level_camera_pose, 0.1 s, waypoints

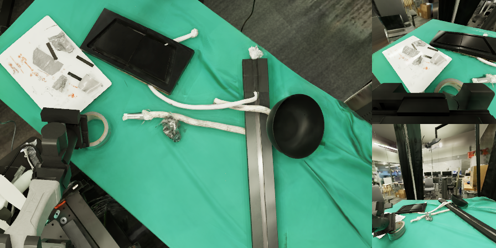R -316 1352 236, 6 63 77, 100 0 -8, 50. Camera 1370, -1 98 18, 100 1 0
R421838309506563577600500492050

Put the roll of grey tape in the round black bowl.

R421839309506563577600500492050
